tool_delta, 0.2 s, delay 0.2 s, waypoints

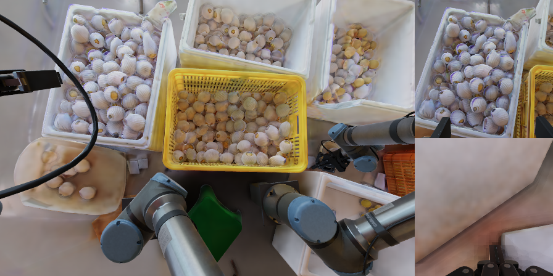R 647 1051 -35, -44 81 -38, -60 5 80, 0. L -307 350 149, -4 88 47, 100 -1 10, 88. Camera 1071, 4 99 12, 100 -4 0

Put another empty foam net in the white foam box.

R513500508499510501499 L500500500500500500501
